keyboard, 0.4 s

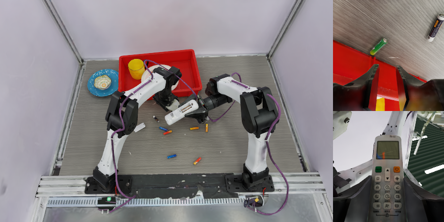R 48 731 425, -91 10 -40, 40 0 -92, 47. L -60 890 573, -1 100 4, -71 2 -70, 28. Camera 947, -3 86 50, 100 4 0

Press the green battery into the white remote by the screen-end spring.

R> x11 L> d6 f6 w7 e5 x1
